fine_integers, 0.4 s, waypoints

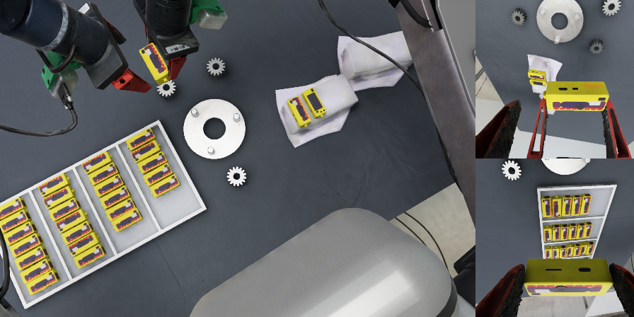R 503 -36 315, -11 33 -94, -99 6 14, 60. L 506 -1 343, -15 -38 -91, 99 -6 -14, 86. Camera 217 8 919, 15 -10 -98, -55 -84 0
50257,-3635,31549,-19948,21804,4913,5993,50562,-113,34296,20992,20226,-5673,8582

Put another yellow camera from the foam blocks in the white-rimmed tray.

50229,-3658,31661,-19981,21786,4904,4662,50154,-1792,31272,20839,20394,-5485,8680
